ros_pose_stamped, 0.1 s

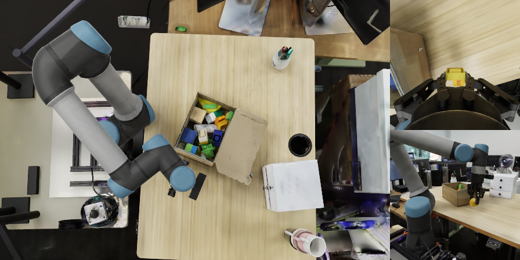R 269 -161 66, -12 5 -99, -42 -91 1, 45. Camera 337 -203 1436, 0 16 -99, 100 -3 0
pose: {position: {x: 0.2686, y: -0.1606, z: 0.0664}, orientation: {x: -0.975, y: 0.213, z: 0.062, w: 0.010}}
gripper: {position: 0.0446}

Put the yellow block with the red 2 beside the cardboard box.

pose: {position: {x: 0.2694, y: -0.1607, z: 0.0417}, orientation: {x: -0.975, y: 0.213, z: 0.062, w: 0.011}}
gripper: {position: 0.0046}
